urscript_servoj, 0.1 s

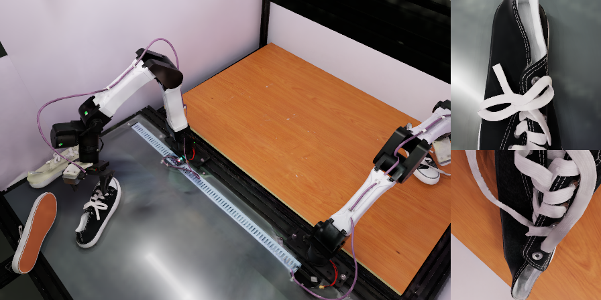R joints -6 140 135 -60 -12 117, 570 -335 110, 43 15 -89, -79 53 -29, 88. L joints 168 92 66 -39 -26 -42, -378 310 117, -46 -35 -82, -59 81 -2, 88. Camera -504 -418 1026, 45 46 -76, 71 -70 0
servoj([-0.1024, 2.4395, 2.3568, -1.0548, -0.2039, 2.0366]) # right
rq_move(0) # right
servoj([2.9279, 1.6084, 1.1484, -0.6770, -0.4532, -0.7398]) # left
rq_move(0) # left

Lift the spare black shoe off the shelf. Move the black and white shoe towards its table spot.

servoj([2.9331, 1.6157, 1.1579, -0.6849, -0.4672, -0.7506]) # left
